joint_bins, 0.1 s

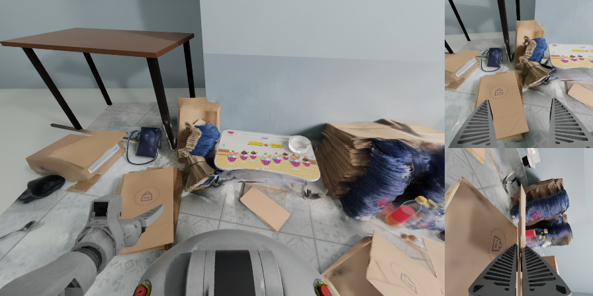R joints -106 -22 2 -70 -31 12 -51, 115 -547 220, 81 -48 -34, 15 -40 90, 7. L joints 107 -1 -11 -166 -3 57 -6, 345 283 461, 79 4 -61, 2 -100 -3, 119. Base. Camera 45 26 975, 75 0 -66, 0 -100 0

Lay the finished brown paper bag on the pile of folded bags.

130 133 134 130 119 130 132 46 128 128 128 128 128 128 128 253 128 128 128
